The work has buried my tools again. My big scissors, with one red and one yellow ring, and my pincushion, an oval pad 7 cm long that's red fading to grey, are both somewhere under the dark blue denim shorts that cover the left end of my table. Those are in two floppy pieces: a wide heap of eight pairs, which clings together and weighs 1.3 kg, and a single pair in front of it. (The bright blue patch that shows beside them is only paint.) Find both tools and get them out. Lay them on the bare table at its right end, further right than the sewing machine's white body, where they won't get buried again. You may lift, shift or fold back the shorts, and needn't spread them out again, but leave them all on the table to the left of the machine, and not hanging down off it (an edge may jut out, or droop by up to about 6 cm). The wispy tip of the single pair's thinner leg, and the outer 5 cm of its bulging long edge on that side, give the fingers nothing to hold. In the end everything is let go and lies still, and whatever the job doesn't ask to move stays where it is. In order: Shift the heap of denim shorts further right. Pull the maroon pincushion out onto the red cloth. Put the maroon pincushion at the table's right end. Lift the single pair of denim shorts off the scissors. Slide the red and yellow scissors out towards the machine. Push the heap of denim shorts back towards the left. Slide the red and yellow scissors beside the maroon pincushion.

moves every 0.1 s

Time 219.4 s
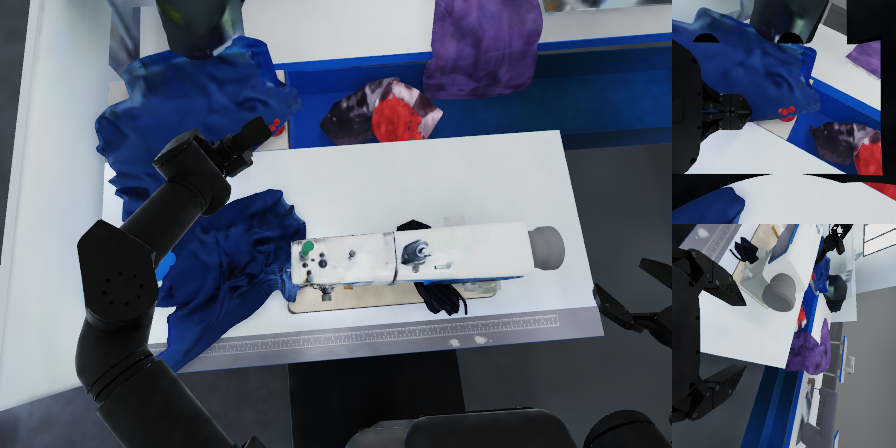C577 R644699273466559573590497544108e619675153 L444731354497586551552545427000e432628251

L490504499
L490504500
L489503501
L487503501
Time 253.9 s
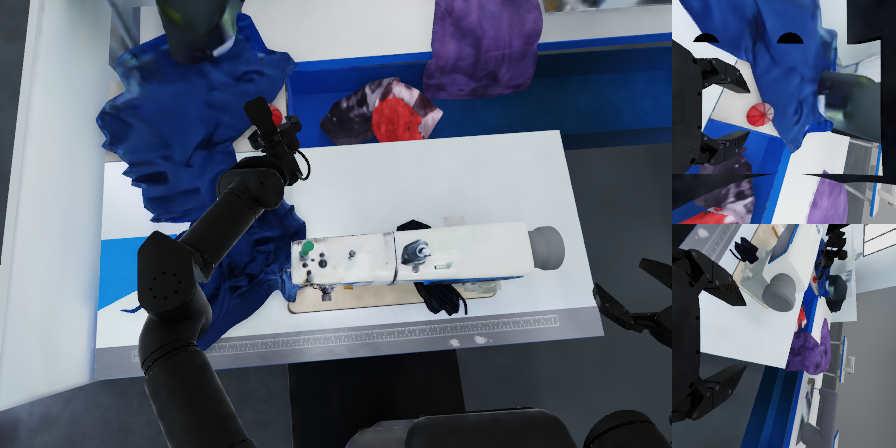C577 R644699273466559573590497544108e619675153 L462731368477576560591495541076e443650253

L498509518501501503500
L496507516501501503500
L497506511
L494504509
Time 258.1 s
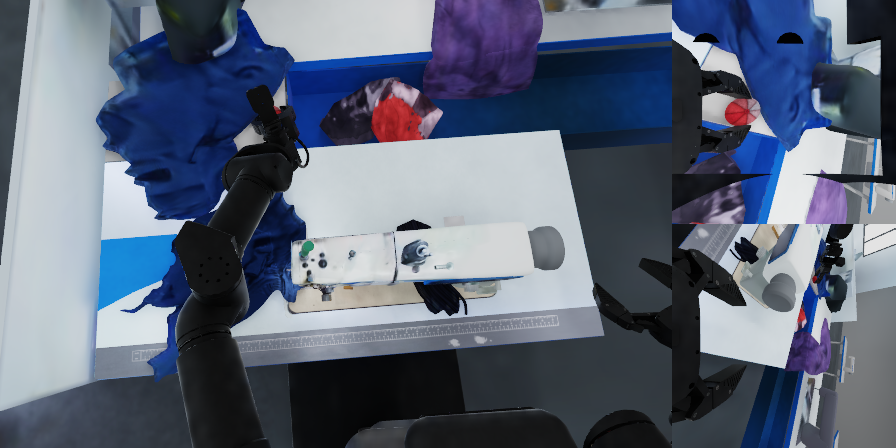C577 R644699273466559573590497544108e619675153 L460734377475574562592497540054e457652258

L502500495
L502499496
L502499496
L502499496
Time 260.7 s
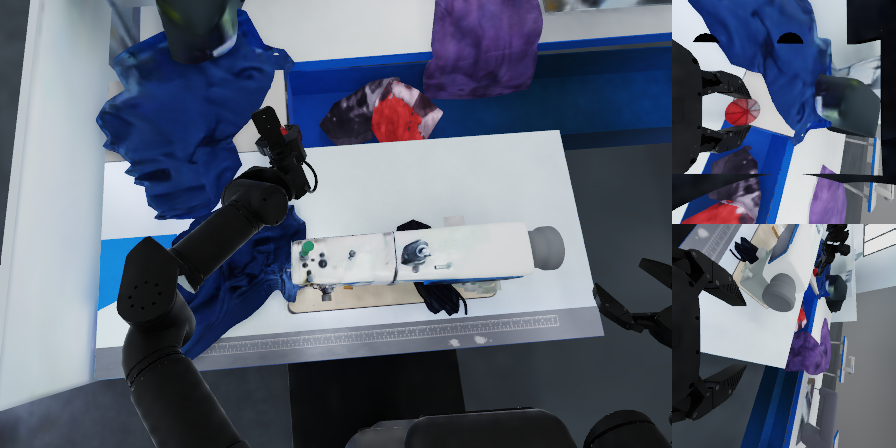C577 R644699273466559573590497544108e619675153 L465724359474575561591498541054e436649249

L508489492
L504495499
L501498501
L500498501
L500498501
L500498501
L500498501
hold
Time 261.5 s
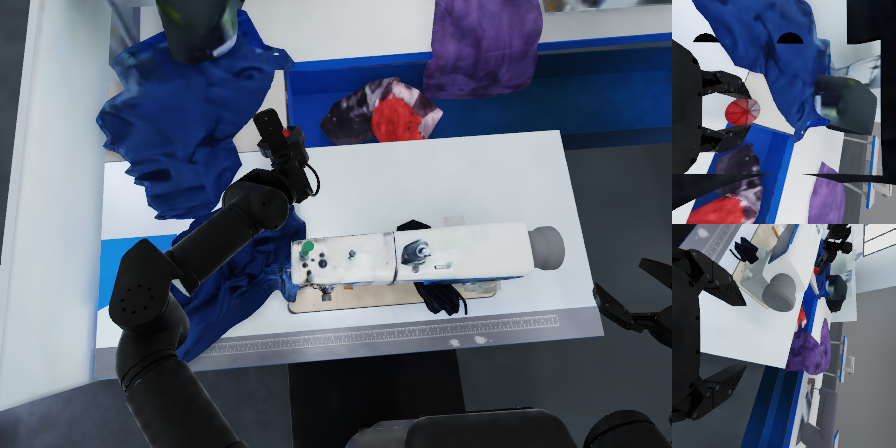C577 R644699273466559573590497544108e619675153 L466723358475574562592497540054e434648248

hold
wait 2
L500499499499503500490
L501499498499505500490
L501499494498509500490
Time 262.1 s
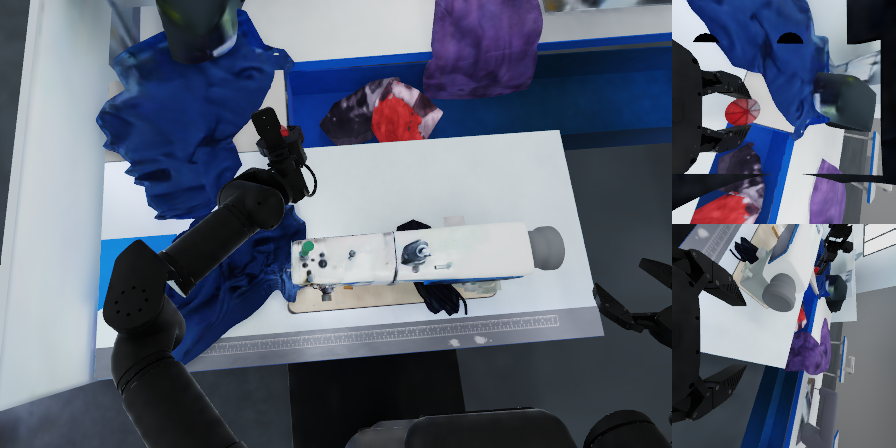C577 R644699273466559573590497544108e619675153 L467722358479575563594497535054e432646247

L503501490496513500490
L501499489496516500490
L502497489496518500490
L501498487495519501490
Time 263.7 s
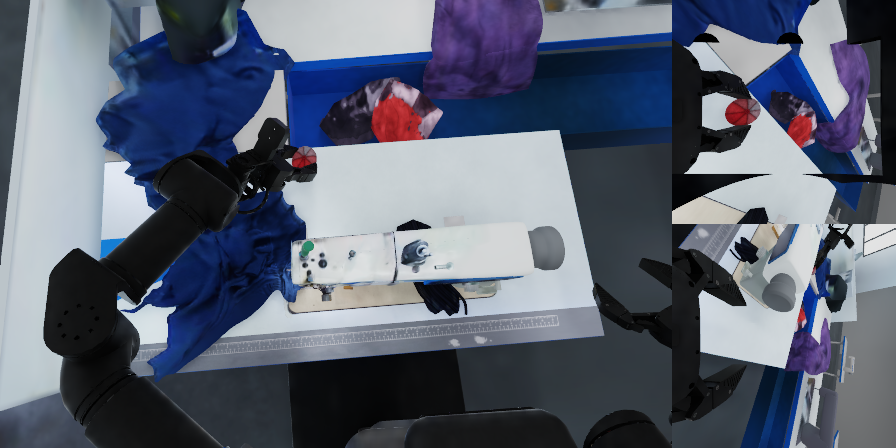C577 R644699273466559573590497544108e619675153 L485721341541580544574499433053e424633243

L523504493501518499490
L528506493501519499490
L531509493500519499490
L534510493500519499490
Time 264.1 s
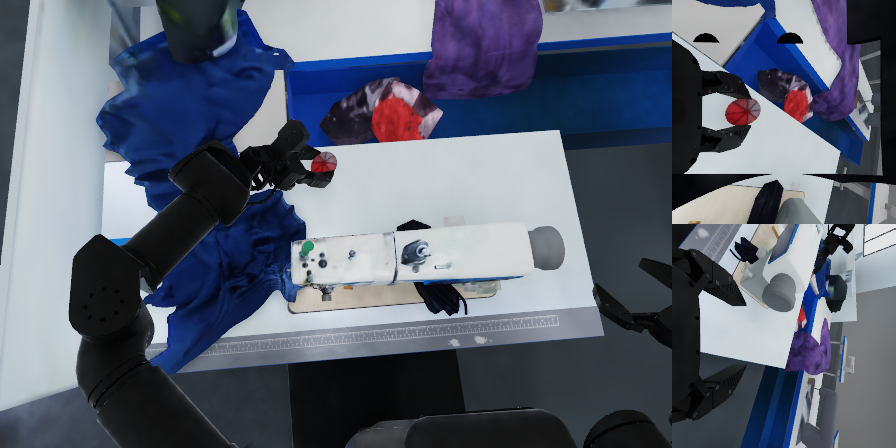C577 R644699273466559573590497544108e619675153 L498722338554578532552500415053e429634248

L533511494500518499490
L518508496500510499490
L519508496500510499490
L525509495500515499490
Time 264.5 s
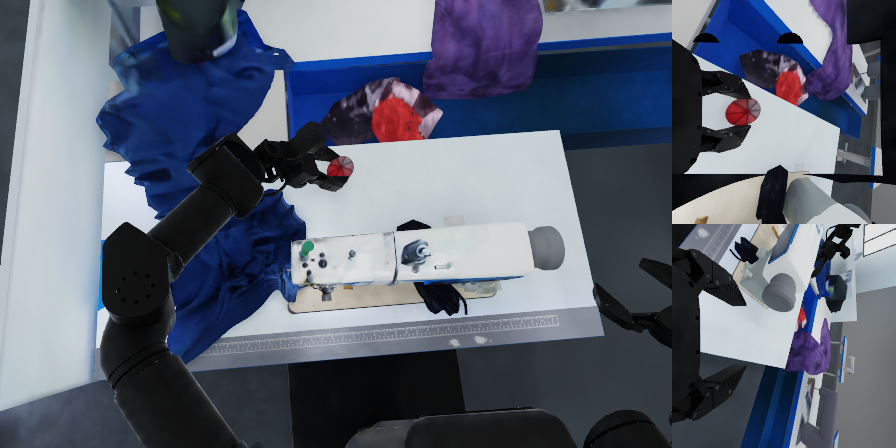C577 R644699273466559573590497544108e619675153 L508724335561576521533500406053e436637253

L522507496500511499490
L515508498500508500490
L515509496500510500490
L520508495500511499490
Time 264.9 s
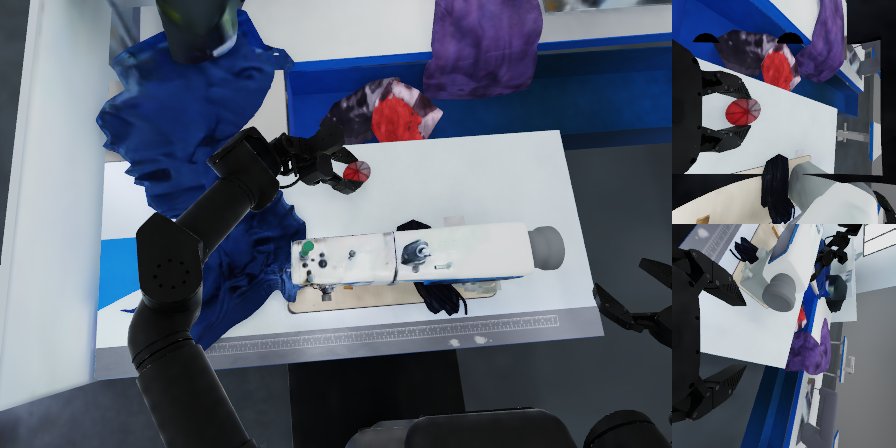C577 R644699273466559573590497544108e619675153 L517726333565575512518500402053e444640257

L511510498500507500490
L508511499500504500490
L507511498499504500490
L503509498
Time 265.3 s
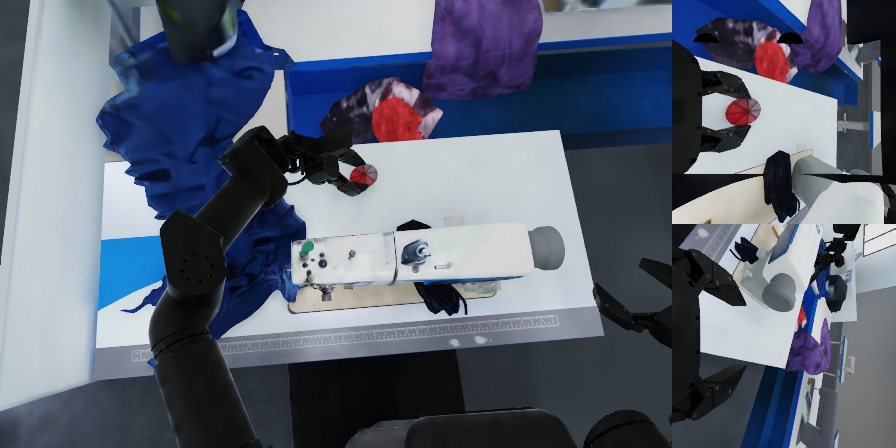C577 R644699273466559573590497544108e619675153 L521729333566575507511500401053e450644258

L500508500
L499508499
L501508498
L500507499
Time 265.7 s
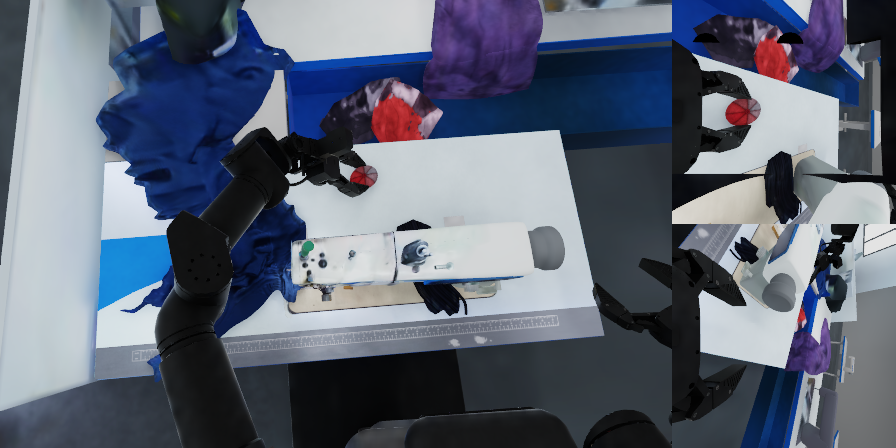C577 R644699273466559573590497544108e619675153 L521731333566575507511500401053e452646259

L499506499
L499506499
L500506499
L500505499
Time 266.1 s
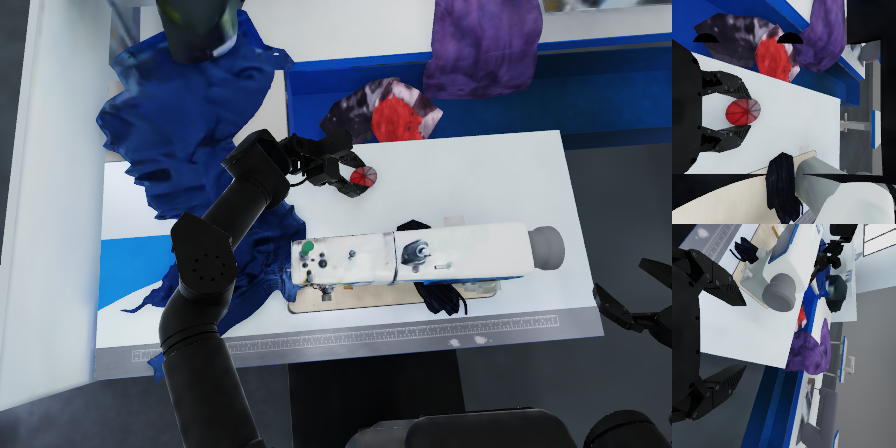C577 R644699273466559573590497544108e619675153 L521732333566575507511500401053e453647259

L500503499
L500502499
L500502498
L500502498
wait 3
L500501500500500500522
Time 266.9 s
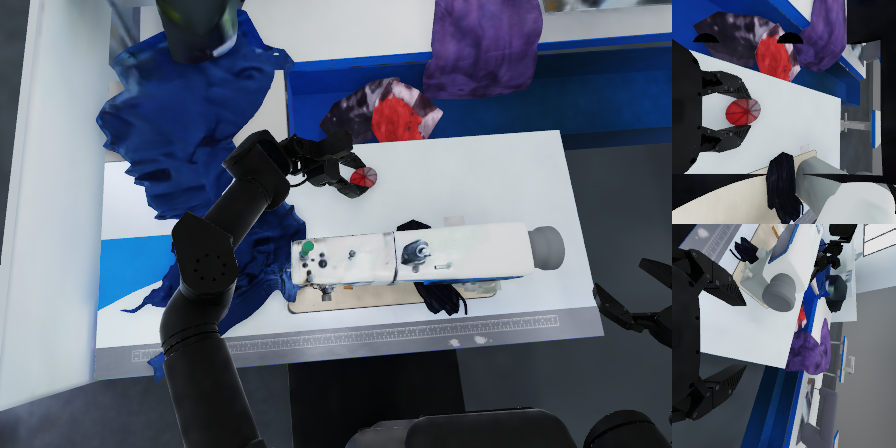C577 R644699273466559573590497544108e619675153 L521733333566575507511500401054e453647259

L500501500500500500522
L500500500500500500519
L500499501501500500508
hold
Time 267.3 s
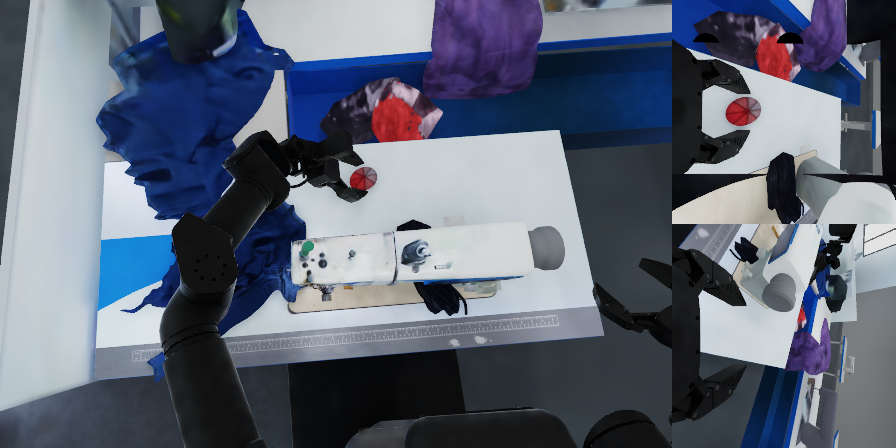C577 R644699273466559573590497544108e619675153 L521733332565575507511500401074e453647258

hold
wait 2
L498495499
L495490499
L487479498
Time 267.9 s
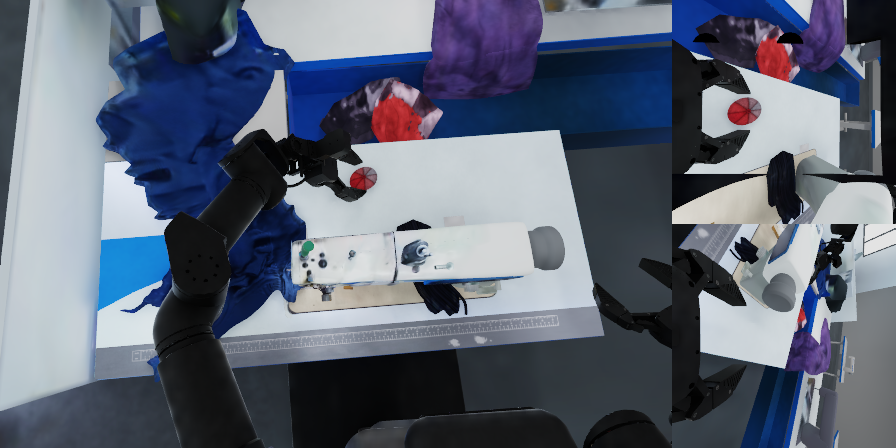C577 R644699273466559573590497544108e619675153 L519730332565575507510500401074e449644258

L482471497
L472464496
L467461493
L459462492
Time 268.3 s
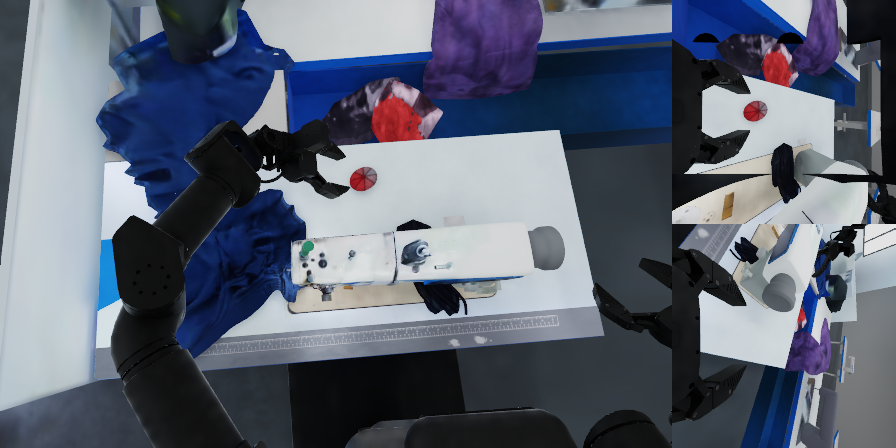C577 R644699273466559573590497544108e619675153 L507717330565575507511500401074e437635254

L458464491
L460469492
L464471493
L476479495
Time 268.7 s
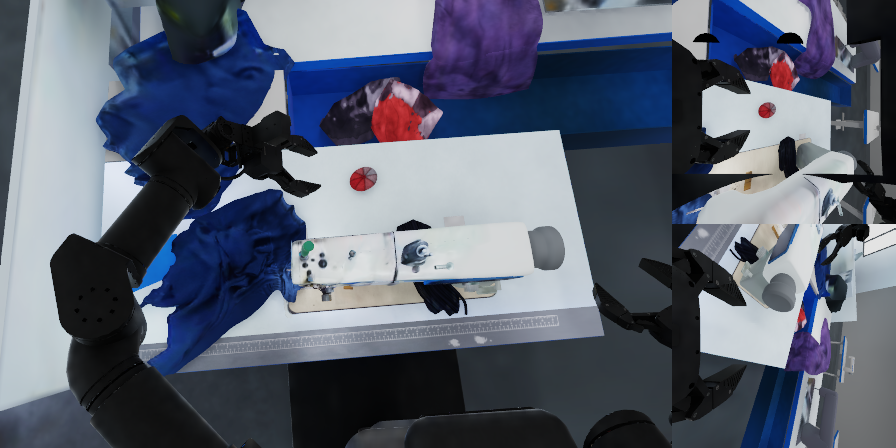C577 R644699273466559573590497544108e619675153 L491704328565575507511500401074e428629248

L484486498
L494495498
L497499499
L500500499
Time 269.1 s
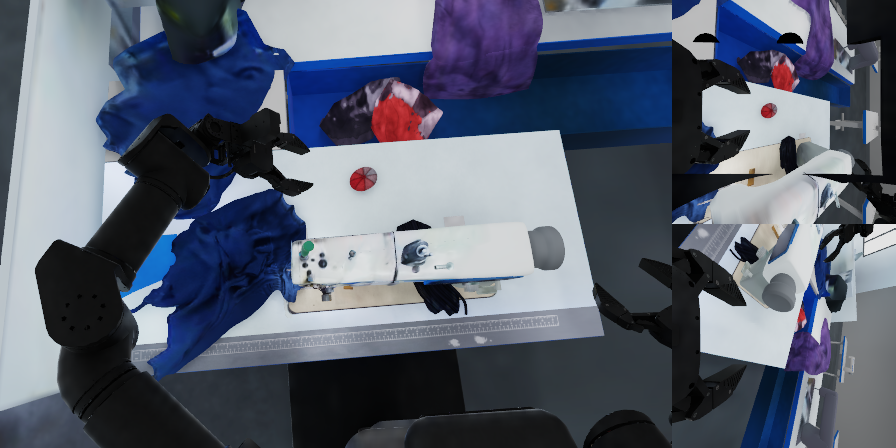C577 R644699273466559573590497544108e619675153 L488702327566575507511500401074e426627246

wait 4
L496501499e500500500
L486504494499500502500e495500495
L470507488498498505500e488499487
L457509481497497507500e481498479
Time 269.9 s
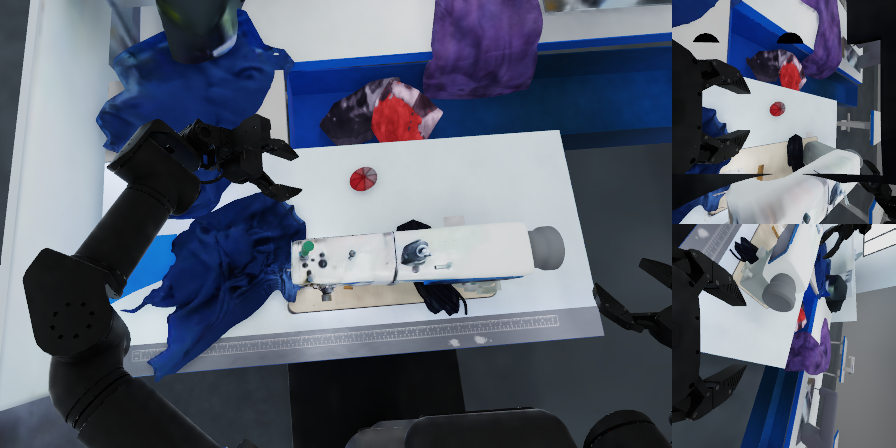C577 R644699273466559573590497544108e619675153 L479705324561579507512499401074e422627242

L447509473497497508500e477497472
L438511465496496509500e474497464
L432513457495495510500e473498457
L429513450495494510500e474499450
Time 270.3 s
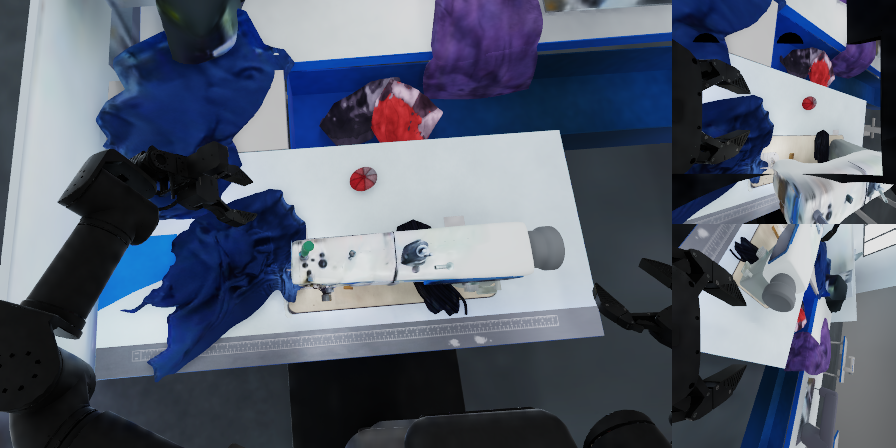C577 R644699273466559573590497544108e619675153 L452710309549587505518496402074e411626227

L429513443495493510500e476501444
L431513436495492511500e479503438
L437512432495491511500e485506434
L444511430495491510500e491509432
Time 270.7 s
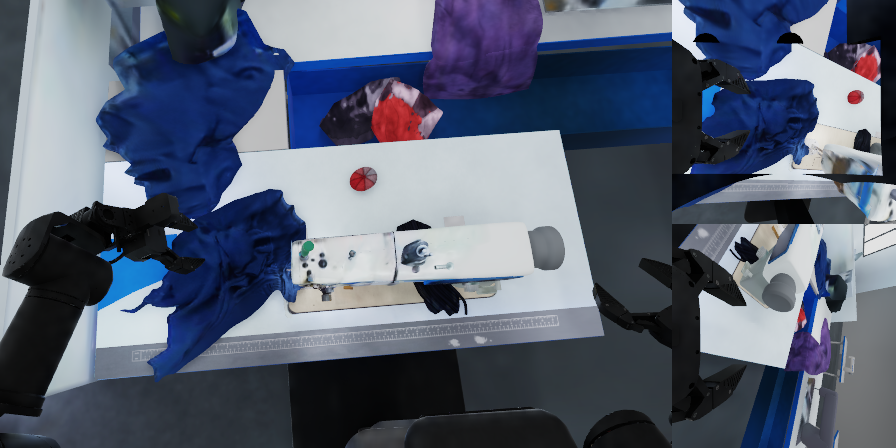C577 R644699273466559573590497544108e619675153 L422716284532595504531493405074e403628202

L451510429495490509500e498512432
L459511428496489508500e505514431
L470510432497489507500e512518433
L478509436497489507500e518519437
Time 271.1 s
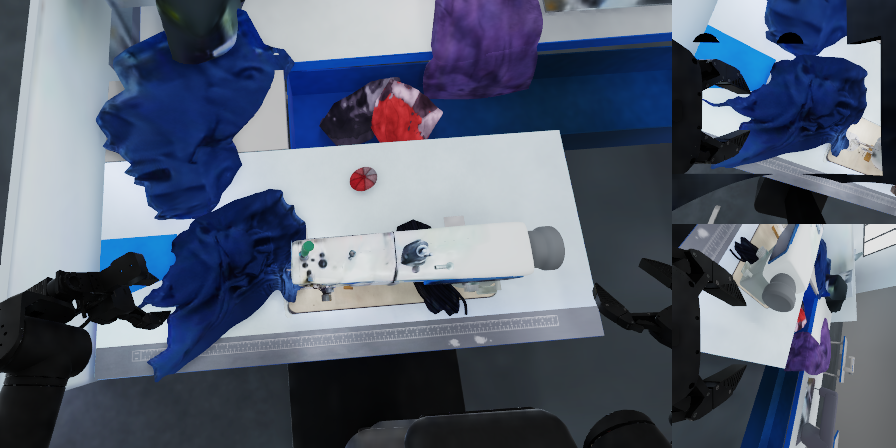C577 R644699273466559573590497544108e619675153 L403721255519598502547493412074e405634174

L486508441498489506500e523520442
L493507447499489505500e527520447
L498506454500489505500e530520453
L502504461501489504500e531519460
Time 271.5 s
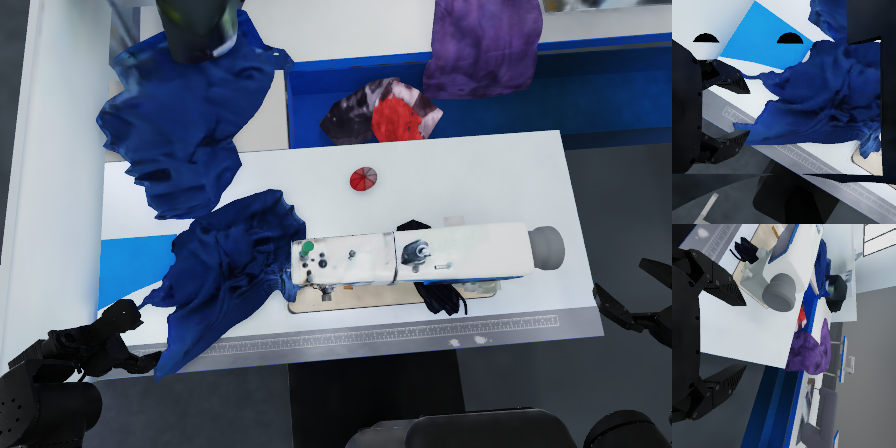C577 R644699273466559573590497544108e619675153 L398724233509600503561496421074e414642153

L505503467501490503500e530517467
L505502473501491503500e527515474
L506501480501493502500e522512481
L505501487500495501500e516509488
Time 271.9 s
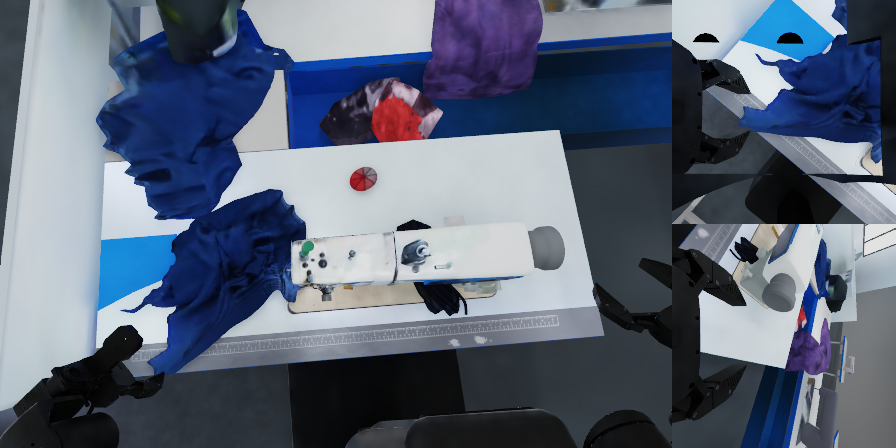C577 R644699273466559573590497544108e619675153 L399725222505600504570500429074e424648142

L503500493e509506494
L502500498e504502497
hold
hold
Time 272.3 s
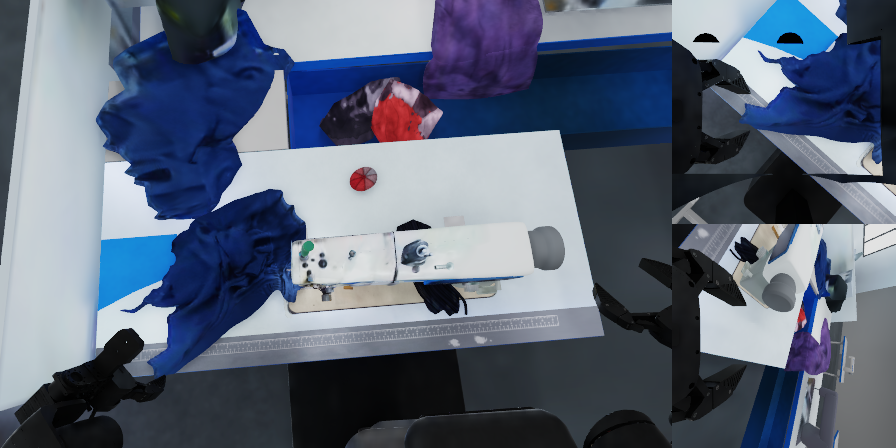C577 R644699273466559573590497544108e619675154 L400725221505600504571500430074e426649141

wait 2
R499502503500500501500e501502503
R497507510499500505500e504507512
R493514522498499510500e509514525
R487519533498498514500e513519538
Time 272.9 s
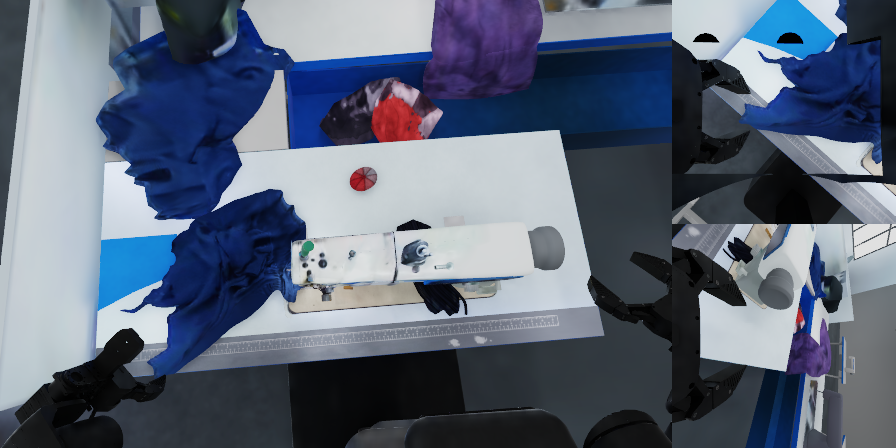C577 R643703278461557572590506544108e621678160 L400725221505600504571500430074e426649141

R481521543497496518500e515521550
R474521551494495520500e517520561
R471516558492494519500e519516570
R469510560491492518500e519509576
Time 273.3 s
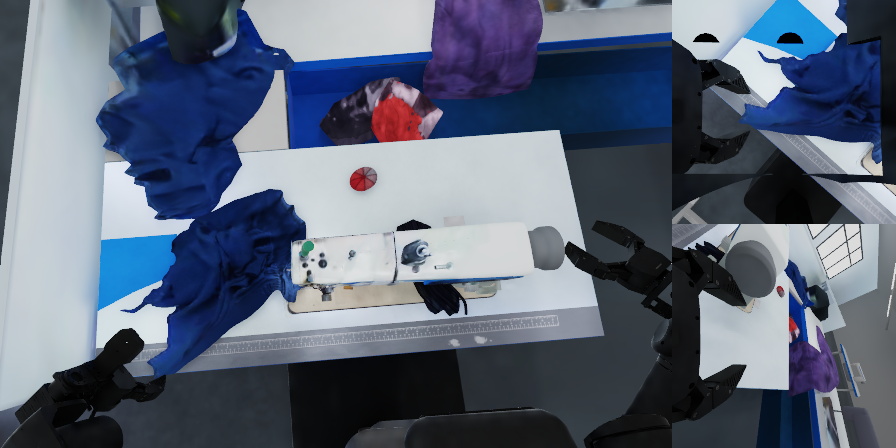C577 R633712298441550564581534548108e629684183 L400725221505600504571500430074e426649141

R471504558490492516500e519500578
R476497555488493514500e518490577
R484490550487495511500e518481573
R494484544487497508500e517474567
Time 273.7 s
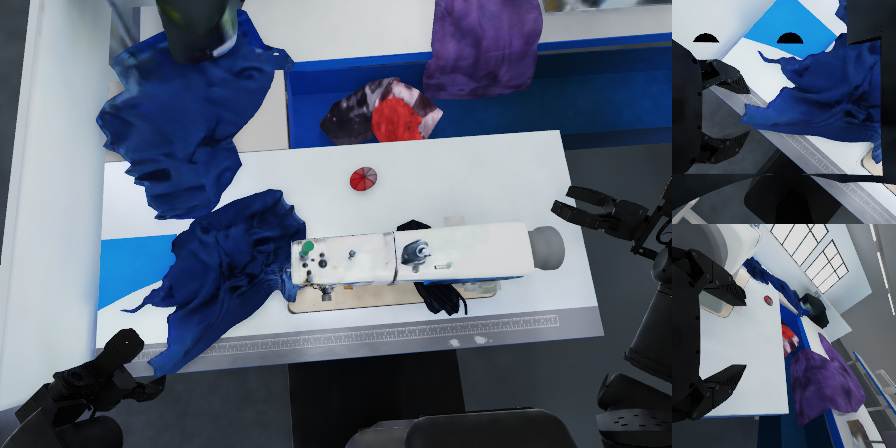C577 R626712318427547550568558545108e637680212 L400725221505600504571500430074e426649141

R502480536487499507500e515469558
R510477529488501505500e514467549
R515477523489503504500e512467539
R516478517491504503500e510471530
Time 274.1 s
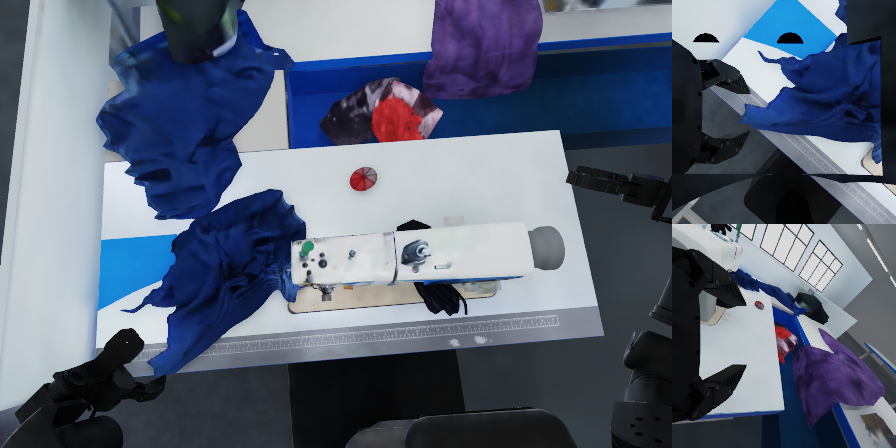C577 R630704328424549543564570533108e643669230 L400725221505600504571500430074e426649141

R514482511494503502500e508477520
R509489507497502501500e505486511
R504495503e502494505
hold
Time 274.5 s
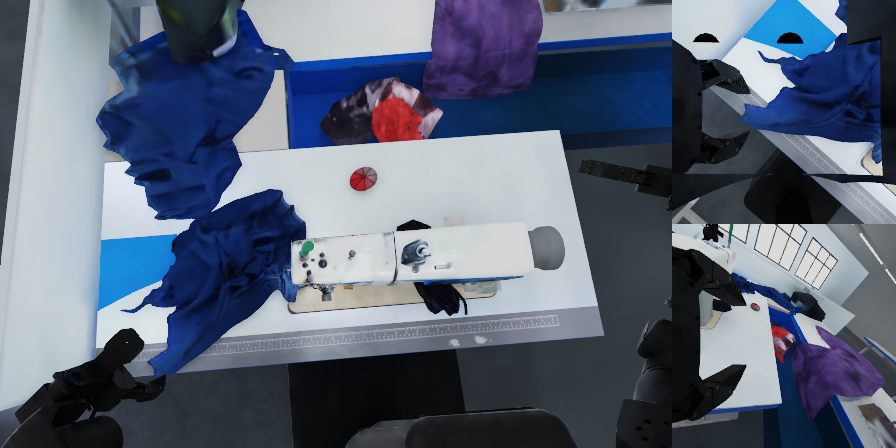C577 R633700330424549543563572529108e645664234 L400725221505600504571500430074e426649141

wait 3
R498501500e499500501
R491505502500497499500e497500504
R479509506501494498500e493501507
R467513508501491498500e489502511
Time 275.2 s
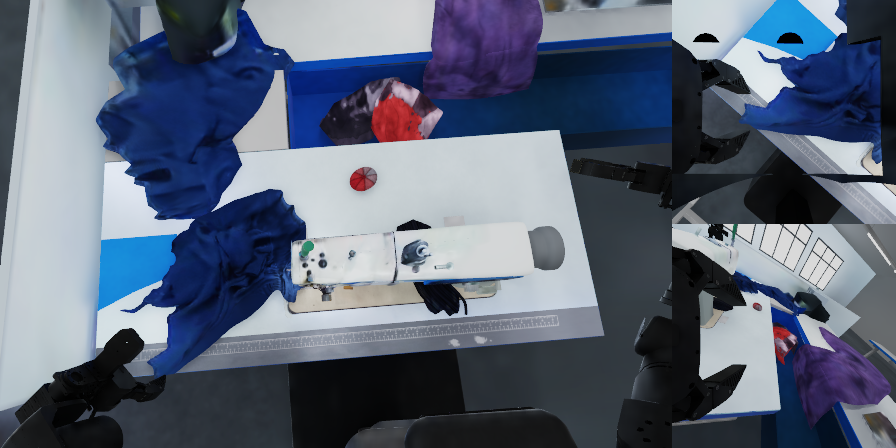C577 R628703332423551539563571532108e643664236 L400725221505600504571500430074e426649141

R457516510502489497500e486503514
R448518511503486497500e483503516
R440518511504484496500e480502519
R433518509505482495500e477501521
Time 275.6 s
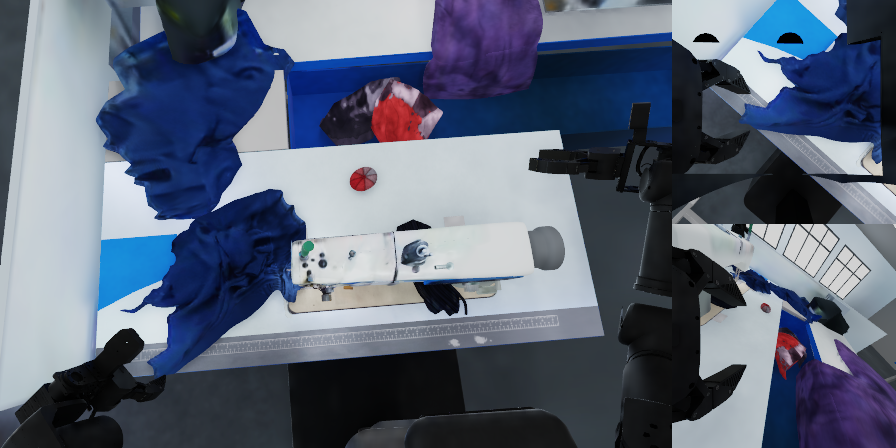C577 R608710337420554526559565548108e637665243 L400725221505600504571500430074e426649141

R426517508506480494500e474499523
R422516506507478493500e471497524
R419514503509476493500e469495525
R420512500510475492500e468493524
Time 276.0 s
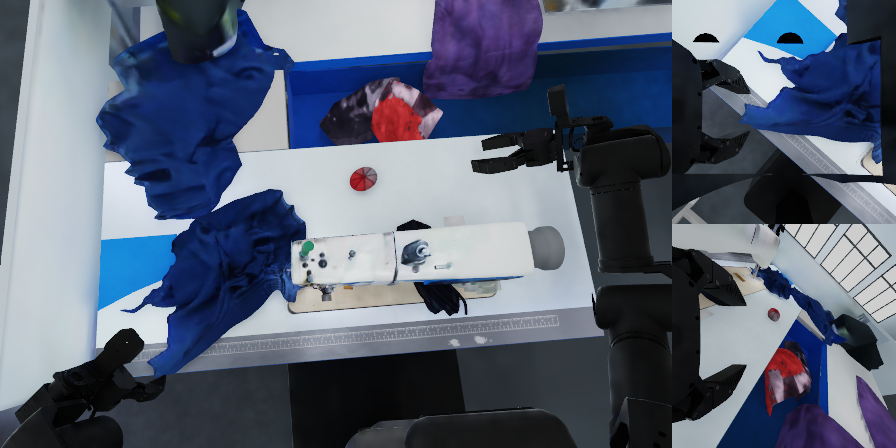C577 R577716340420560507546553571108e626663253 L400725221505600504571500430074e426649141

R421511496511474491500e467490524
R424509494512474491500e467488523
R430509491513474491500e467486521
R437508489514474490500e468485519
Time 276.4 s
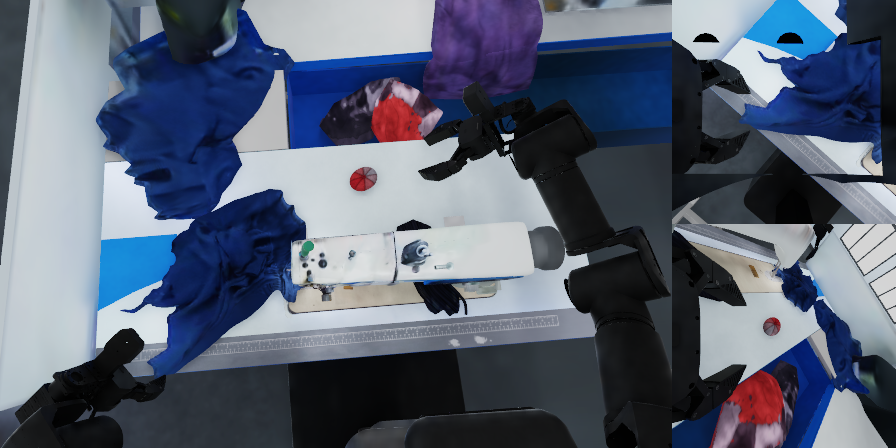C577 R548721338430570490522535591108e613659262 L400725221505600504571500430074e426649141

R444507488514475489500e468483517
R451507489514475489500e469482515
R460507490514476489500e470481514
R468506492513478490500e473482511
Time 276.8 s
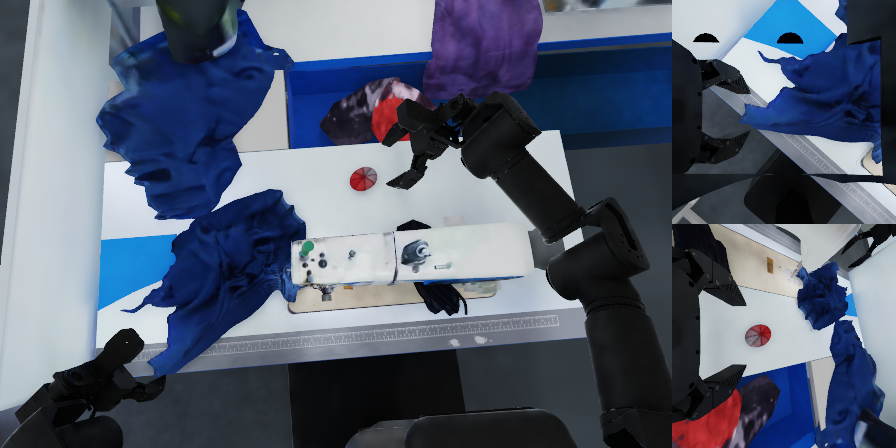C577 R529724334447583483492515599108e602652268 L400725221505600504571500430074e426649141

R475505494512480490500e476482509
R482504497511482490500e478483507
R487503498510484491500e482485506
R491502499509486493500e486488504
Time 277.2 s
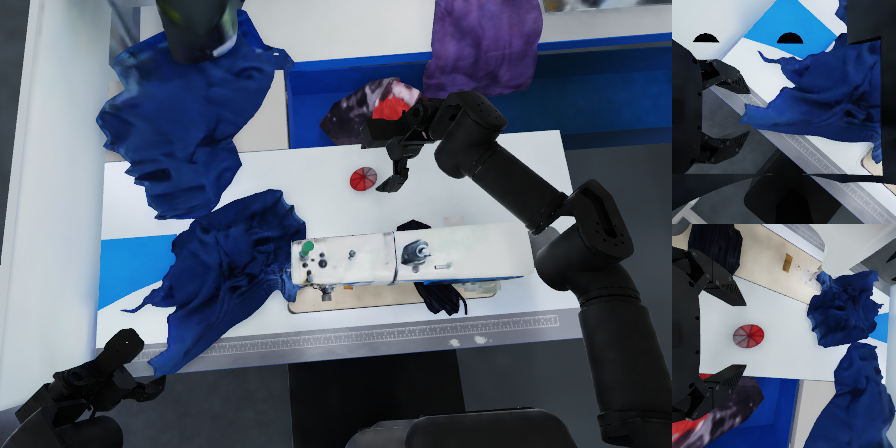C577 R522725333462591484469504595108e594646271 L400725221505600504571500430074e426649141

R494501500507489494500e489490503
R496501501505492495500e492492502
R497500502504496497500e495495501
Re500498501
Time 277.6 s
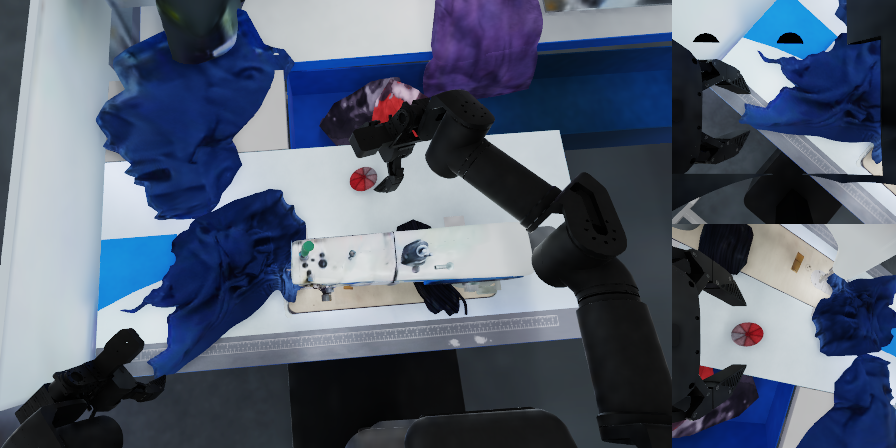C577 R521726333469594487461500592108e591643272 L400725221505600504571500430074e426649141

hold
hold
hold
hold
R499503498500501501469
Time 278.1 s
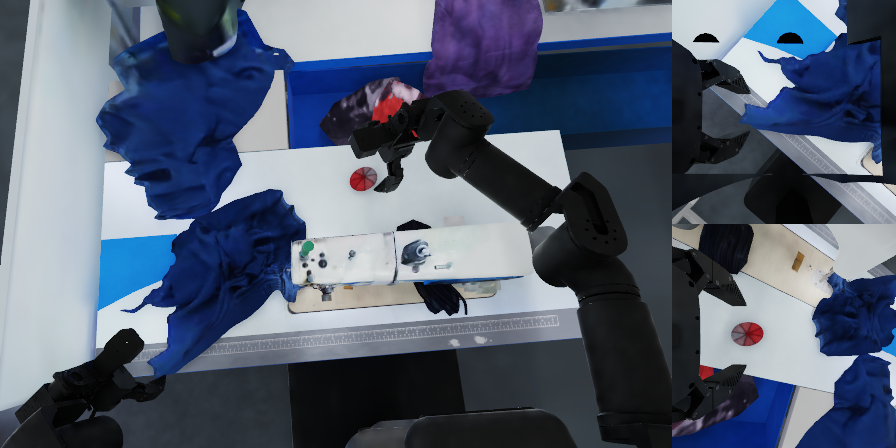C577 R521726333469594487461500592106e591643272 L400725221505600504571500430074e426649141

R499507497500502501469
R499509496499502500473
R498508496499501500486
R497507497
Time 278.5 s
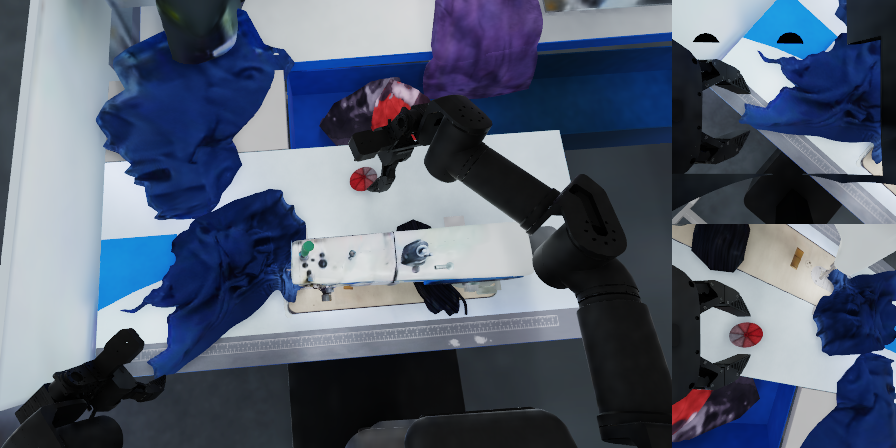C577 R520728333468594488463500593077e592645271 L400725221505600504571500430074e426649141

R498507498
R499507498
R499506498
R499505498
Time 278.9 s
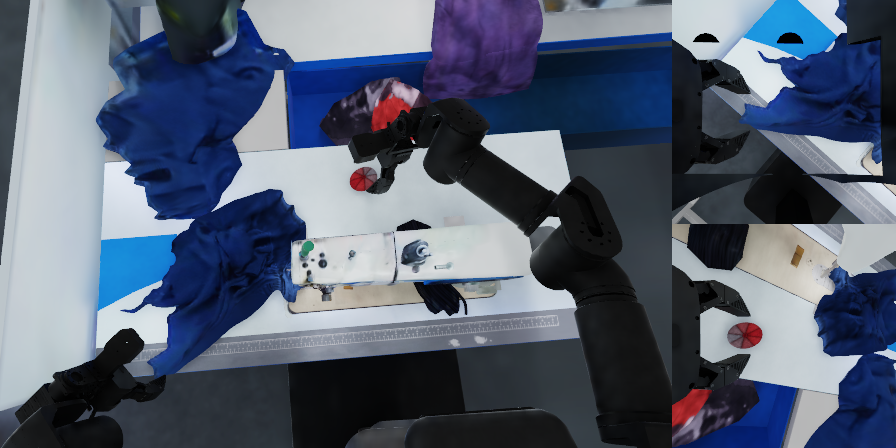C577 R520730332468594487463500593077e591646271 L400725221505600504571500430074e426649141

R499505499
R499506499
R499506499
R499506499
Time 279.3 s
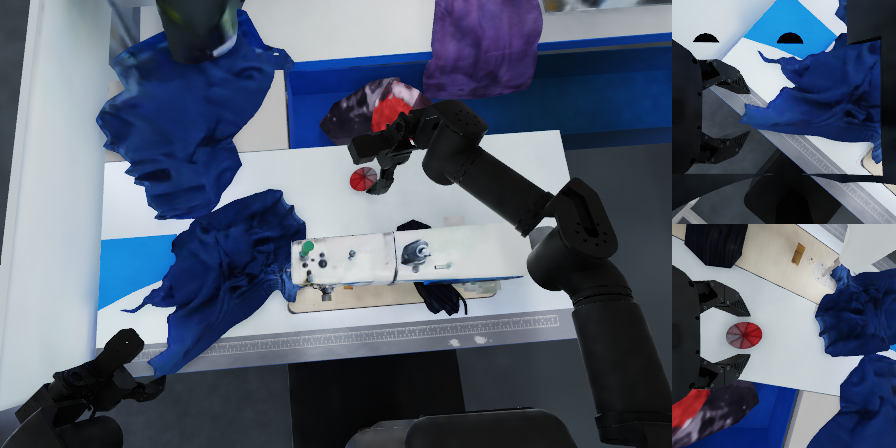C577 R520732332468594487463500593077e590646271 L400725221505600504571500430074e426649141

R500506499
R500506499
R499506499
R499506499
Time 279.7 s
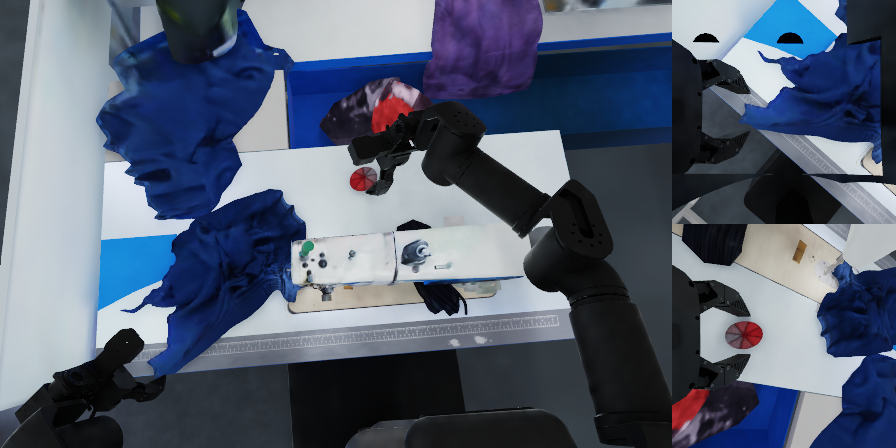C577 R520734332468594487463500593077e589647270 L400725221505600504571500430074e426649141

R499506498
R499504498
R499502499
hold
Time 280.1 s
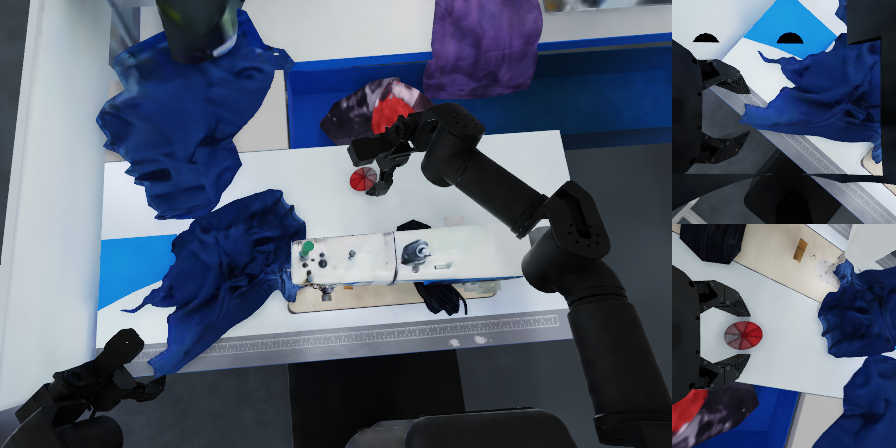C577 R520735332468594487463500593077e588648270 L400725221505600504571500430074e426649141

hold
hold
hold
hold
R500501499500501500463
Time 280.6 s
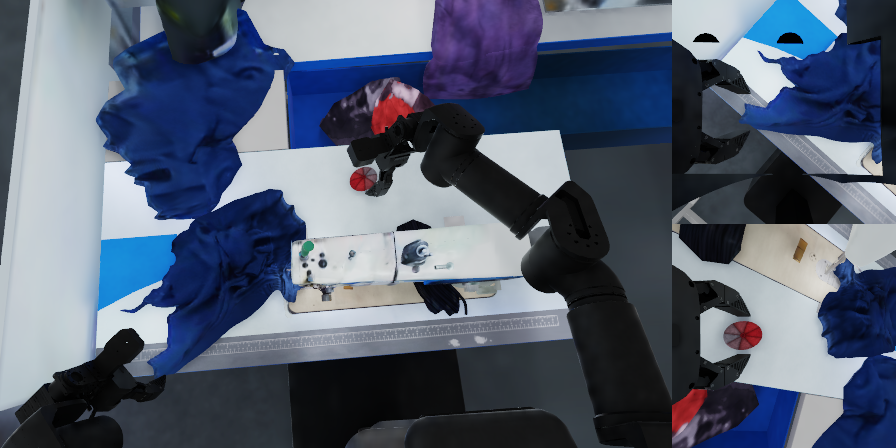C577 R520735332468594488463500593073e588648270 L400725221505600504571500430074e426649141

R500500499500501500463
R500500500500500500471
R501500501500500500487
R501500500500500500488
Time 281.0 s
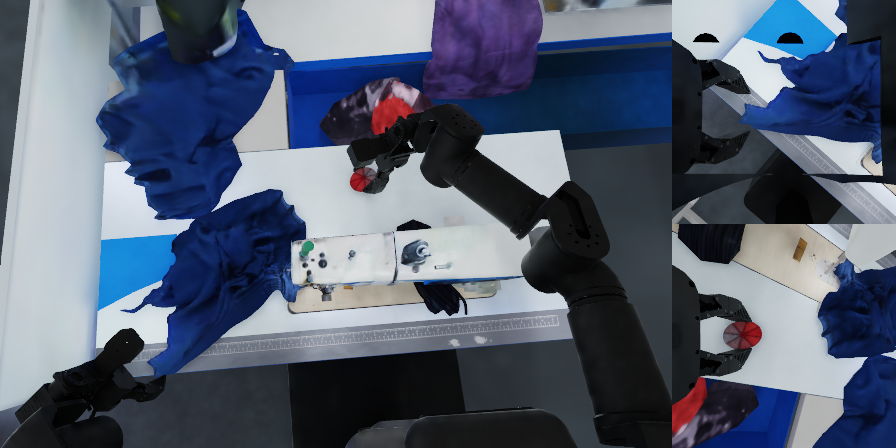C577 R520735332468594487463500593053e588648270 L400725221505600504571500430074e426649141

R500500500500500500488
R502495501
R503490501
R505478501
